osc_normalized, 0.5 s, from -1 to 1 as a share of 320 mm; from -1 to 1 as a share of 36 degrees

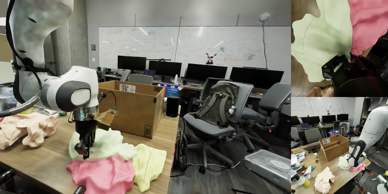R 385 11 46, 0 0 -100, -98 -21 0, 15. Camera 17 -266 412, 96 16 -25, 18 -98 8

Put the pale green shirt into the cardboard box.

[-0.001, 0.000, -0.001, 0.000, 0.000, 0.000, 1.00]
